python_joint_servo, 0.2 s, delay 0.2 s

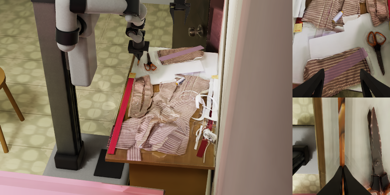R joints -84 -29 -112 -77 99 36 7, 256 216 25, -1 17 -98, 100 3 0, 1. L joints -72 77 -80 -86 41 -14 -68, 444 296 203, 5 -64 -77, -100 -9 0, 51. Torso joints 579. Base. Camera 592 -1773 1453, -11 76 -64, 99 15 0
right.servo_j([-1.472, -0.501, -1.963, -1.340, 1.732, 0.632, 0.121])
right.gripper.move(0.001)
left.servo_j([-1.258, 1.342, -1.388, -1.500, 0.719, -0.244, -1.187])
left.gripper.move(0.051)
torso.move(0.579)
base.move(0.000, 0.000, 0.000)

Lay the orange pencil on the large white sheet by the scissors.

right.servo_j([-1.450, -0.514, -1.982, -1.322, 1.729, 0.624, 0.121])
right.gripper.move(0.000)
left.gripper.move(0.052)
